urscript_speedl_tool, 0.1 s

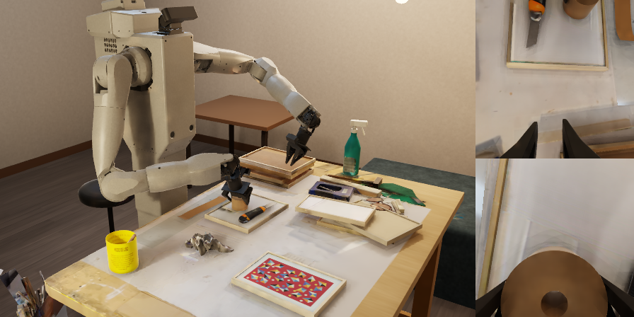R 9 859 1838, 20 91 36, 88 0 -47, 68. L 226 741 1979, -46 82 -34, -77 -19 60, 21. Camera 906, 0 34 94, 100 0 0

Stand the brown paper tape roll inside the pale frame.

speedl(in_tool([-0.008, -0.009, 0.009, 0.00, 0.00, 0.00]), a=5) # right
rq_move(79) # right
speedl(in_tool([0.000, 0.000, 0.000, 0.00, 0.00, 0.00]), a=5) # left
rq_move(192) # left
